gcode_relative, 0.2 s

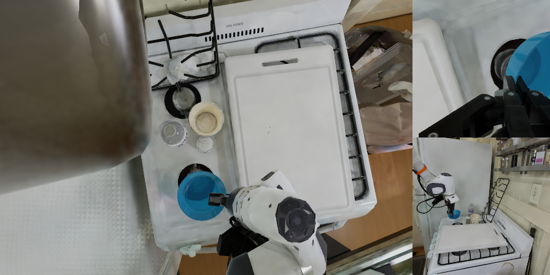R 411 259 133, 12 26 -96, 48 83 29, 4. Camera 507 261 1095, 6 -2 -100, -38 -92 -1

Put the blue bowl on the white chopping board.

G91 G1 X-0.9 Y-27.5 Z1.4 A0.0 B0.1 C-1.8 S0.0
